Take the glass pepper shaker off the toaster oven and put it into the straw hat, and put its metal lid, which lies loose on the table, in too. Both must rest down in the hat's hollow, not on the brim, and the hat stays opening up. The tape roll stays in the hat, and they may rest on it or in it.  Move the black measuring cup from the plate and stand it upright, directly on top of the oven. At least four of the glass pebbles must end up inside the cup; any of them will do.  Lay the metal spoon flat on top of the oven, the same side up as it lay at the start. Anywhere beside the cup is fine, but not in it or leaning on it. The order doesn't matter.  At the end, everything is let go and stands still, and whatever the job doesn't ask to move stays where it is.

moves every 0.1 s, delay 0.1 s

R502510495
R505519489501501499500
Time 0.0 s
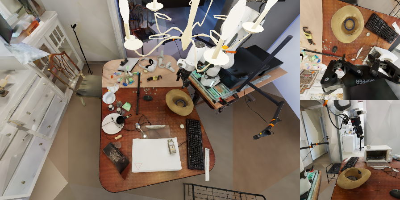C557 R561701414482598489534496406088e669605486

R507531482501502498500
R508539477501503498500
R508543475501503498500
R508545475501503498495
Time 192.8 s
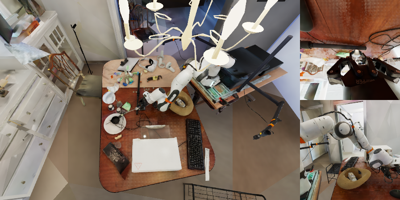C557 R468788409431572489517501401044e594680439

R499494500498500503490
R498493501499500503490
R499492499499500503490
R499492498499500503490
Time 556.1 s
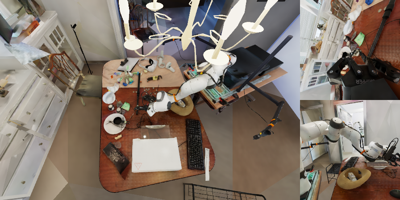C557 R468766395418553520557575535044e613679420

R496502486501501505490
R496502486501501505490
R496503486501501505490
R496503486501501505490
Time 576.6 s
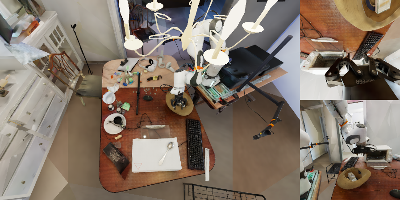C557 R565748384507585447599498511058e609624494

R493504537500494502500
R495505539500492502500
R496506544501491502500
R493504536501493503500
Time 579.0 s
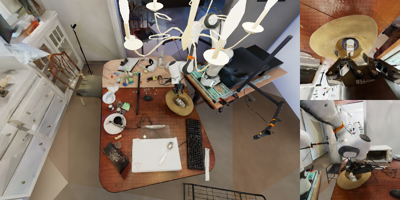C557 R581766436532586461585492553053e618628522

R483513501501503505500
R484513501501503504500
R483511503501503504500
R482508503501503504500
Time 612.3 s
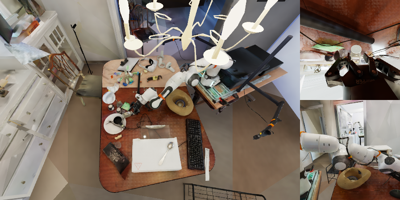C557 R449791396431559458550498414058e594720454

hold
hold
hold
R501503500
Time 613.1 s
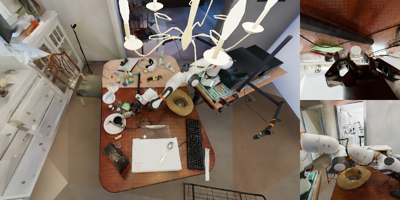C557 R450791396431559458550497413058e595721453

R498499502
R499499502
hold
hold
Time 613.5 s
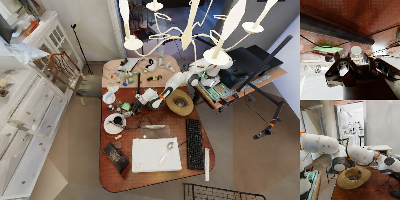C557 R449791396431559458550497413058e595721454

R500498499e500499499
R499496498e500499499
R499495498
R498494497
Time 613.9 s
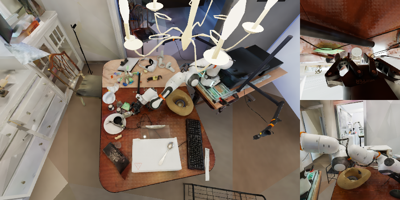C557 R450793397431559459549497413058e595721454

R498495497
R499497498
hold
hold
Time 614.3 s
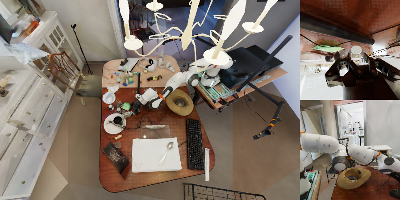C557 R449791396430559458550498413058e595720454

hold
hold
R504496502
R508490505
R514476508e461417532
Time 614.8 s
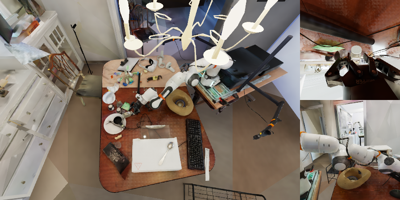C557 R449791397430558459549498413058e594718454

R519462506501497497500
R531450500502493494500
R552458489503488490500
R580483467505485487500
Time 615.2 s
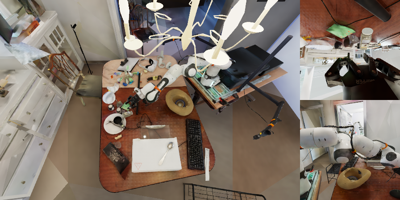C557 R440768406422550462544500410058e585700461

R590519458506485485500
R590545457506486485500
R574550470506491488500
R555518481505494493500
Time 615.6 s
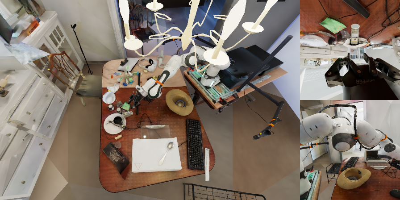C557 R454764398431557455553498415058e582681470

R541491482503495496500
R538475477502495498500
R539470472502495498500
R532477479502496499500e507463496
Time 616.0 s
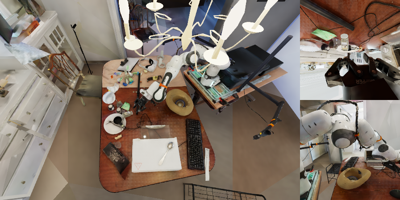C557 R466767390436561454557498418058e582676469

R533481479502496499500
R534484478503497498500
R537484475503497498500
R529484479502498499500
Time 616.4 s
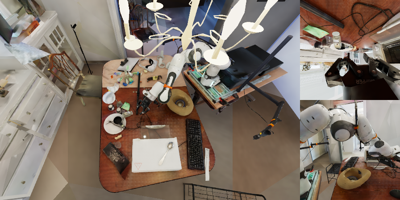C557 R475763382439562451562499421058e584668468

R529482478502498499500
R530482477502498499500
R533481475502498498500
R527483480
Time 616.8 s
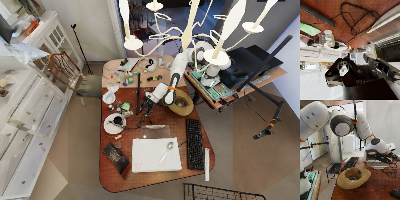C557 R483759374442564450565499424058e586663464

R529481478501499499500
R531481477502498499500
R534481474502498499500
R528483479
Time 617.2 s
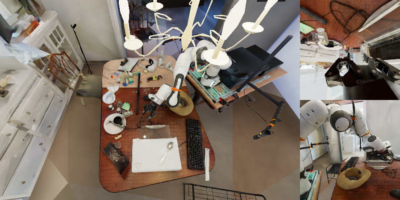C557 R491756367444565448568500426058e590658459

R529482477501498499500
R530481476501498499500
R533481473501498498500
R528483479
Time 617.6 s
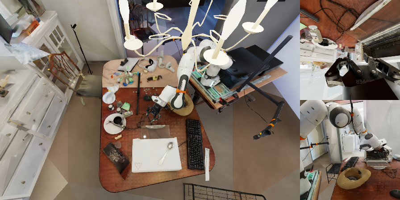C557 R498752359446565447570500428058e593654454

R530482476501498498500
R532482474501497498500
R535481471502496498500
R529484476501497498500
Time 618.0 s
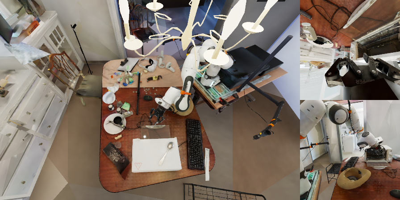C557 R506749351447566447572501430058e598650449

R531483474501497497500
R533483473501496497500
R536482470501496497500
R530483475500497498500
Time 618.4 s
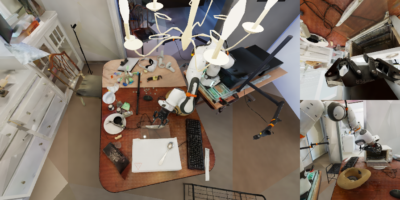C557 R514745343450568446574502433058e605646443

R532483474500497497500
R534484472501496497500
R537483470501496497500
R531484474501497498500
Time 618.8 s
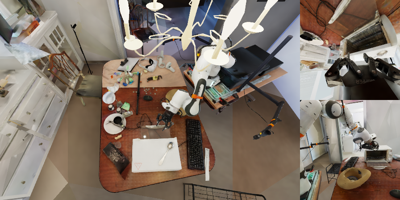C557 R521742336452569445577502436058e612643437

R533483471500497497500
R535484470500496497500e528488487
R537484467500496497500e529490487
R531487473500496497500
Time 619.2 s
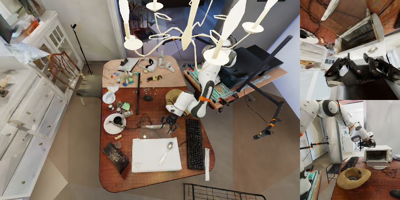C557 R529737328454570444579502438058e621640432

R533488473501496498500
R534489472502495498500
R535488470502495498500
R529490474501496498500
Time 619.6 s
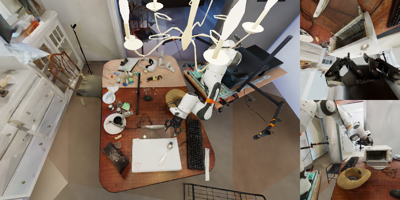C557 R537734321457571444580502441058e627639428

R523497474500496498500
R516504475500497498500
R511508476500497498500
R508509476
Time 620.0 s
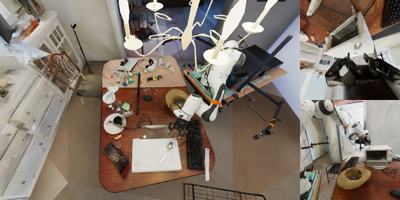C557 R542733316459572443582501442058e632638426

R506511477
R505512479
R504512480
R503511480
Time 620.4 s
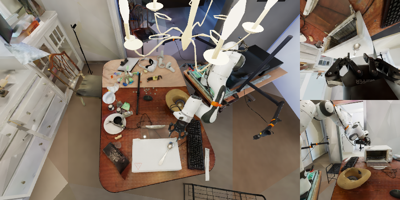C557 R543735313460572443582500443058e632641424

R502511480
R502511481
R503509482
R504506484
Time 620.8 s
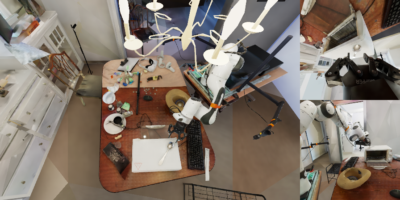C557 R542738312460572443582501443058e631643423

R504503485
R504502486
R505501486
R505502487
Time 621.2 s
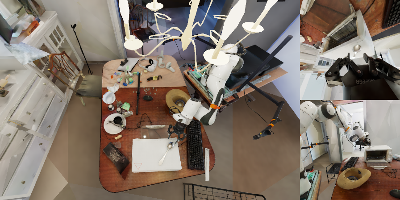C557 R542739311460572443582501443058e631644422

R505503488
R504503491
R503502494
R502500498
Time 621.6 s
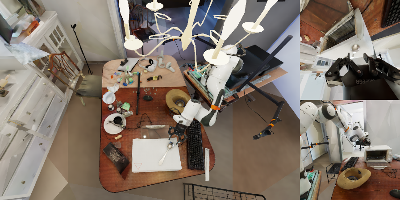C557 R543739308461572443583500444058e631646421

R501499500
hold
R500499501
R500499502
R500499502
R500499502
R500499502
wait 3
R501499501
R502499501
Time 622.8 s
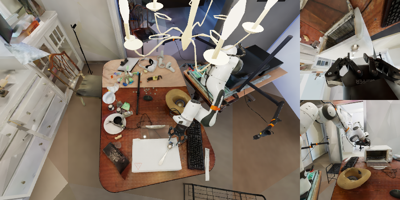C557 R543740308461572442583500444058e631646421

R498506498
R496511496
R495512496
R492516494
R491517492
R491517490
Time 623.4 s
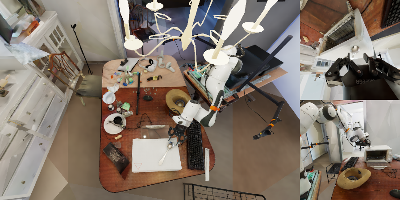C557 R543741308461572443583499444058e630647421

R491516490
R492513490
R493512491
R493512491
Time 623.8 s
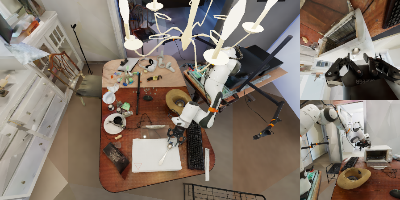C557 R541745307461572443583500444058e629650420

R493513491
R494512492
R495510493
R496507493
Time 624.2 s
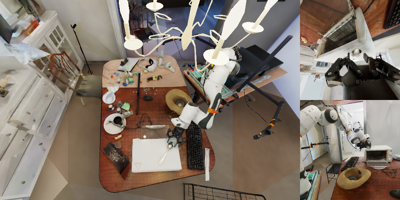C557 R541746306461572443583500444058e628652419

R496506494
R496505494
R497505496
R497504497
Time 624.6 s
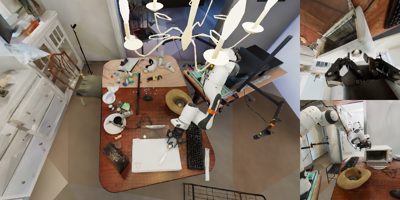C557 R540747305461572442583500444058e628654418

R498502498
hold
hold
hold
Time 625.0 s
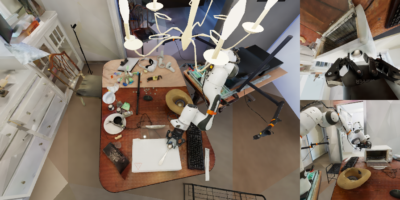C557 R540748304461572442583500444058e627655418

R500501502
R500501502
R500501502
R500501502
R501501502
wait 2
R501501501501500500460
R501501501501500500460
R501501502501500500460
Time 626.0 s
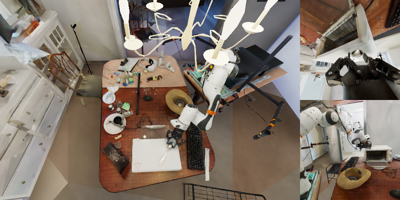C557 R539748304461571442583500444050e627655418

R501502502501500500460
R501502502501500500460
R501502502501500500460
R501502502
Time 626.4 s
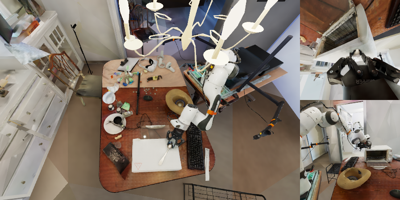C557 R539747304461572442583500444044e628655417

R502502502
R502502502
R502502502
R502502502
R502502502
R502502502
R502502502
R501502502
R502502502
R502502502
R502502502
R502502502
R502502502
R501502502
R501502502
R501502502
R502494502
R502486502
R503474507
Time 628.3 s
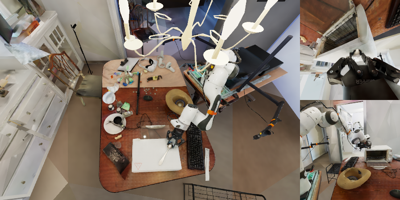C557 R539747304460572443583501444044e628655418

R505462510
R506453512
R507446512
R506454507
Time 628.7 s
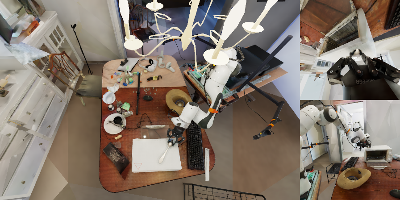C557 R540743308460573444583502444044e630650419

R505465503
R503475499
R501481497
R500482494
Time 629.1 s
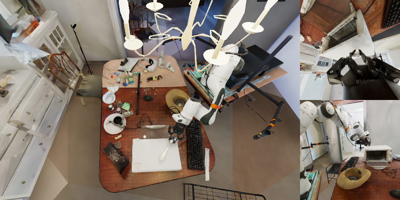C557 R541737311461573444583501444044e632644422

R500483494
R499486495
R499491496
R499497498
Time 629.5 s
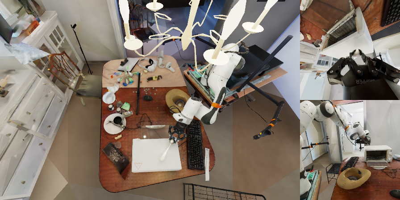C557 R542733310461572443583501444044e632642423

hold
R499503499
R499503499
R499502499
R499502499
R498502499
R498502499
R498502499
R498501499
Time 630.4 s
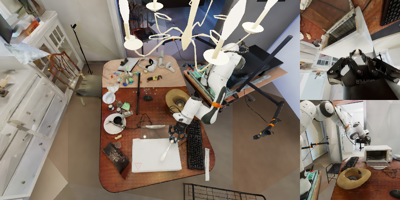C557 R542733309461572443583501444044e633642423

R498501499
R498500499
R499499499
R498499498
R498499498
R492498508499501500490
R485497517499502500490
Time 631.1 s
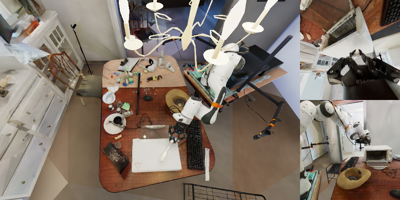C557 R541733310461572443583501444044e632642423

R478496528499503500490
R475495536499503501490
R480494536500502501490
R483493539500502500490
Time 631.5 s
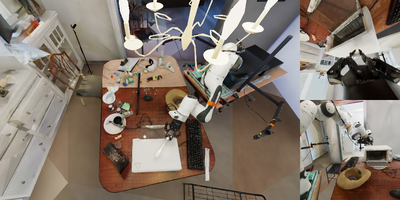C557 R531734317458572445580501440044e628642426

R486493541500502500490
R490493538500502500490
R489495540500502500490
R488497541500502500490
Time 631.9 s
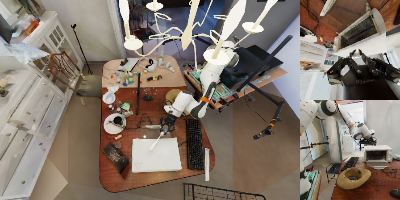C557 R524733326456572446578501438044e623640430

R490498538
R488500540500502500490
R486502541500502500490
R489502537500502500490
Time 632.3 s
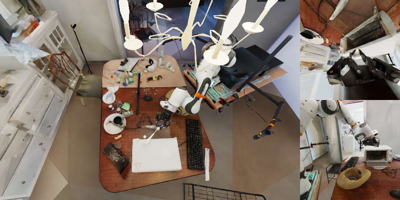C557 R517734337454571447576500435044e618639435

R488504537501502500490
R487506537501503500490
R489506534e486494522
R488509534500502501490e482497524
